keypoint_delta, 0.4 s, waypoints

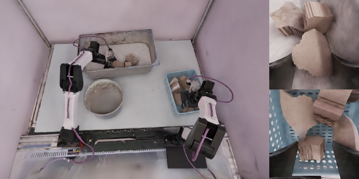R 343 908 369, -8 90 43, 99 0 17, 78. L -116 897 646, 94 35 -2, -3 3 -100, 67. Camera 966, 1 89 46, 100 -1 0

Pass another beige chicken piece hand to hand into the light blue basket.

R501408489492499498500503501 L484435503501497509500498489
